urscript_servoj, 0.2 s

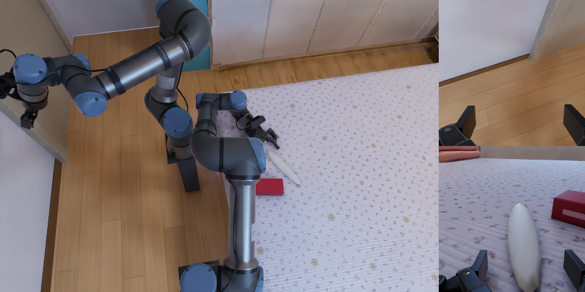R joints -11 -151 -57 -134 52 167, 396 182 24, 46 -85 -25, -88 -48 0, 78. L joints 117 -70 -110 -70 69 41, -480 314 365, -44 17 -88, 33 94 2, 88. Camera 58 -365 1228, 8 46 -88, 99 -17 0
servoj([-0.1917, -2.6393, -0.9896, -2.3306, 0.9068, 2.9218]) # right
rq_move(27) # right
servoj([2.0376, -1.2232, -1.9219, -1.2217, 1.2128, 0.7192]) # left
rq_move(0) # left

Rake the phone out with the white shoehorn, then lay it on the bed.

servoj([-0.1912, -2.6430, -0.9909, -2.3260, 0.9055, 2.9218]) # right
